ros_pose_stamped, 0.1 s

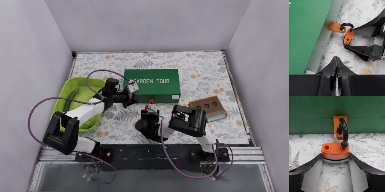R 254 5 23, 98 0 -21, -1 -100 -1, 48. L 272 82 118, 29 -82 -50, -94 -34 0, 0. Camera -209 11 972, 51 3 -86, 1 -100 -3
right_pose: {position: {x: 0.2544, y: 0.0045, z: 0.0228}, orientation: {x: -0.778, y: 0.005, z: -0.629, w: 0.001}}
right_gripper: {position: 0.0476}
left_pose: {position: {x: 0.2720, y: 0.0820, z: 0.1182}, orientation: {x: 0.707, y: -0.499, z: 0.410, w: 0.288}}
left_gripper: {position: 0.0000}

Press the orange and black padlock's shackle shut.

right_pose: {position: {x: 0.2532, y: 0.0011, z: 0.0207}, orientation: {x: -0.779, y: 0.001, z: -0.627, w: -0.003}}
right_gripper: {position: 0.0020}
left_pose: {position: {x: 0.2720, y: 0.0820, z: 0.1180}, orientation: {x: 0.707, y: -0.500, z: 0.410, w: 0.287}}
